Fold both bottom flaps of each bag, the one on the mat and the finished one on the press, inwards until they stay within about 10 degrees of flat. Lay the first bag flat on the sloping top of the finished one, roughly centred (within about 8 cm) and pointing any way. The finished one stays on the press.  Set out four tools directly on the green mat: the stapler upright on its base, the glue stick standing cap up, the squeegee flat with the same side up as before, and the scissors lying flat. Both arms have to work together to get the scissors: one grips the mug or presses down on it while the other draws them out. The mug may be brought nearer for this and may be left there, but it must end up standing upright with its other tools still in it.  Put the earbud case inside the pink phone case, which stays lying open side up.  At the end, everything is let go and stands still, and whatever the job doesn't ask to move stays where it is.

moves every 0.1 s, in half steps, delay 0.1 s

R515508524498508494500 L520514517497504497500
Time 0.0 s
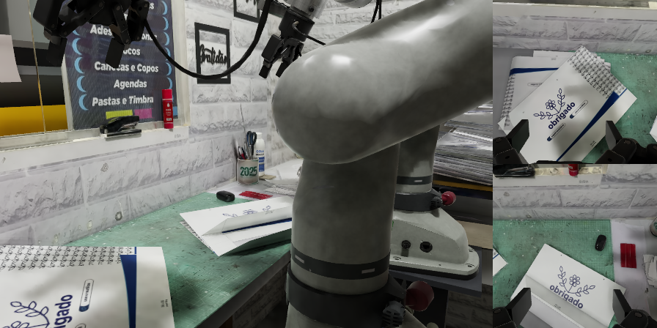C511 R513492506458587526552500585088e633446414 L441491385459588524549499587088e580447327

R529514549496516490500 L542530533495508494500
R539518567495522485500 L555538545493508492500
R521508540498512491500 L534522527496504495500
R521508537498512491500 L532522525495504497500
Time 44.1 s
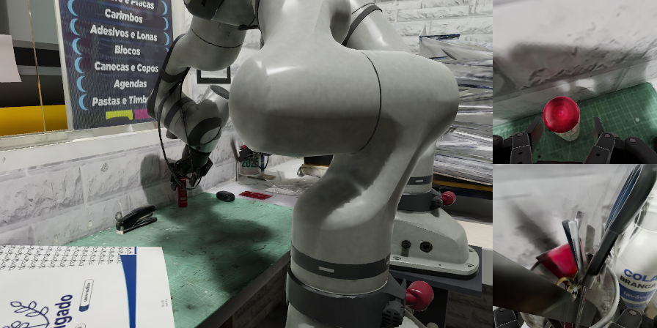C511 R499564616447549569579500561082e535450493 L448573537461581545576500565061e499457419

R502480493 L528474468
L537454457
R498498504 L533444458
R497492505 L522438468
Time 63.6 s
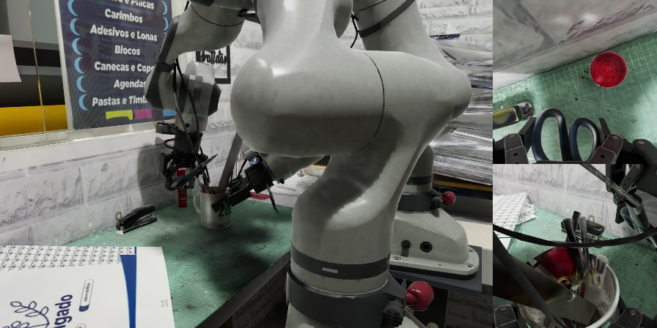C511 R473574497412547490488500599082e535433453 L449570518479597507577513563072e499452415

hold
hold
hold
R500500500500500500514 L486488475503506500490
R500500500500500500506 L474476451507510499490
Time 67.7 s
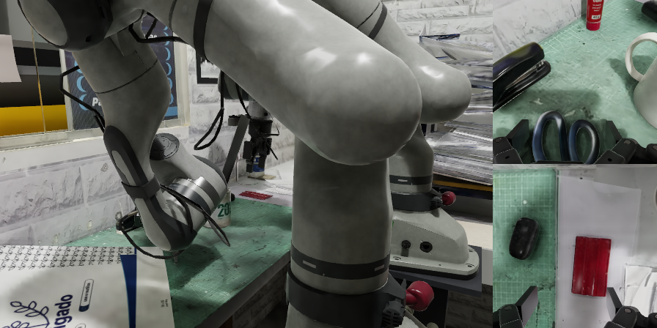C511 R506566563490599504553502585077e518449453 L447587485488571570598499518087e456463378

R501516544490514479500 L506460476
R494508521496506490500 L503454476
R493494495 L500444482
R491490487 L500444482
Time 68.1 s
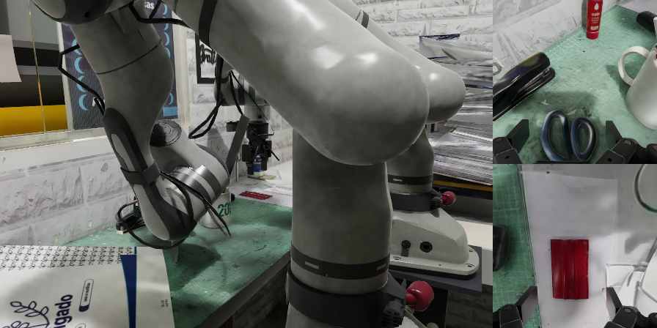C511 R507570570500600500559501581077e514457461 L448578481486570570598501519087e459456374

R493496492 L501442480
R496498498 L500442484
R495498497 L500438484
R497498497 L501462486
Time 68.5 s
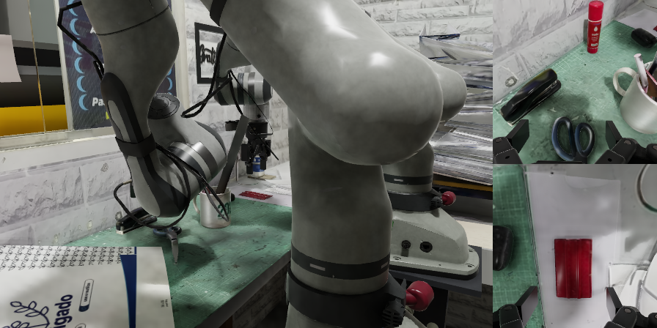C511 R507569569500600500559500581077e514456459 L447566478486570570598501519087e465446367

L501472489
L502474493
L499470490
L501476489
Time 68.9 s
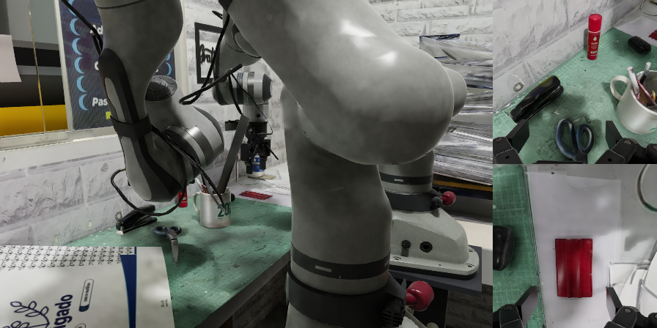C511 R507569569500600500559499581077e513457459 L447559476486570570598501519087e470440363

L502482493
L502484493
L500486494
L500486494
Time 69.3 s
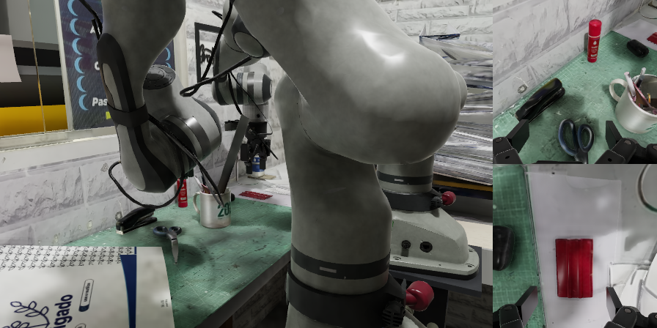C511 R506569569500600500559499581077e513457459 L447555475486570570598501519087e473437360

L502486496
L500488494
L502494496
hold
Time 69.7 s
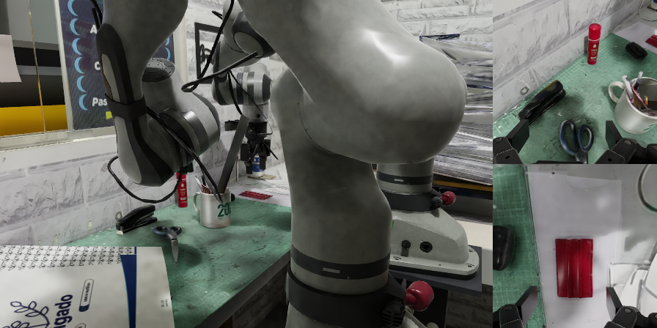C511 R507569569500600500559499581077e513457459 L447553475486570570598501519087e475435358

hold
hold
hold
hold
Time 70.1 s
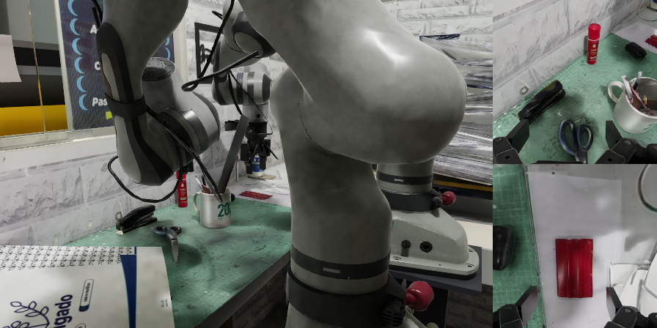C511 R507569569500600500559499581077e513457459 L447553475486570570598500519087e475435358

hold
hold
R499530498
R500560497
R504572499
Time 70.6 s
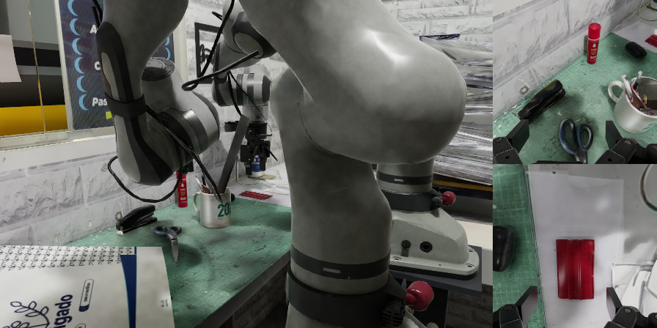C511 R506572568500600500559500581077e513458459 L447553474486570570598500519087e476435358

R503562503500498500500
R497552503e499512527
R497544503e501508526
R500538503
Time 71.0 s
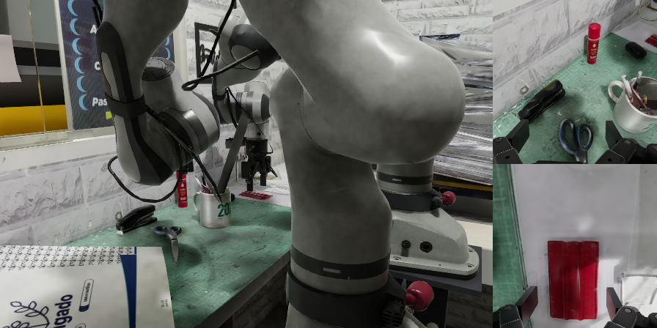C511 R507585568501600500558499581077e510463462 L447553474486570570598500519087e476435358

R494518502
R496516501
R497512503
R500508503
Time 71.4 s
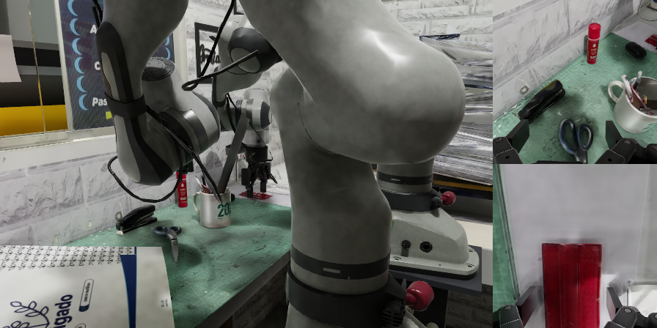C511 R507590568500600500558500581077e510465465 L447553474486570570598500519087e476435358

R498504504
R498502501
R496502501500500500460
R497502500500500500460
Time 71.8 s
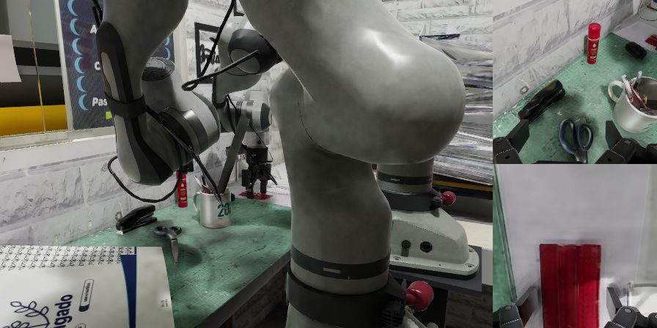C511 R507590568500600500558500581076e510465465 L447553474486570570598500519087e476435358

R498502501500500500460
R503502497499500498460
R503486497499502498460
R503466497499500498460
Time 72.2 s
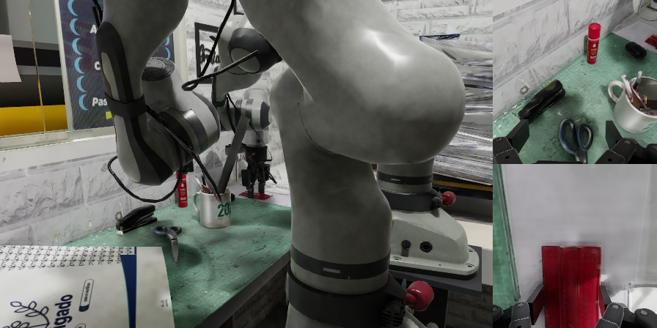C511 R507589568500600500558500581062e510464464 L447553474486570570598500519087e476435358

R498440491499500498460
R490428485
R485422471e531438465
R482420460e537436460
